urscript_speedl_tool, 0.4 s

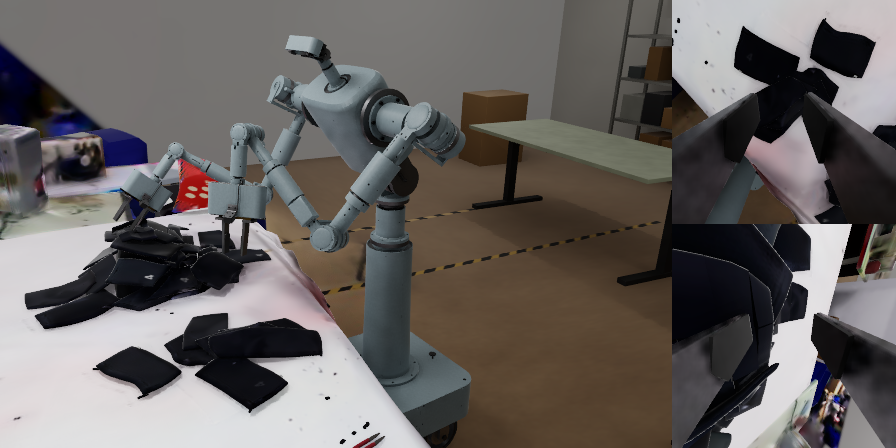R -730 696 1925, -54 74 -39, -61 -67 -43, 60. L -269 601 1450, -7 97 -23, -96 0 27, 44. Base. Head 0 66. Camera 912, 0 34 94, 100 0 0

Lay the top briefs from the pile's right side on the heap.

speedl(in_tool([0.001, 0.008, -0.039, 0.02, 0.01, 0.00]), a=5) # right
rq_move(81) # right
speedl(in_tool([0.000, 0.000, 0.000, 0.00, 0.00, 0.00]), a=5) # left
rq_move(127) # left
set_base([0.000, 0.000, 0.000])
set_head([0.00, 0.00])
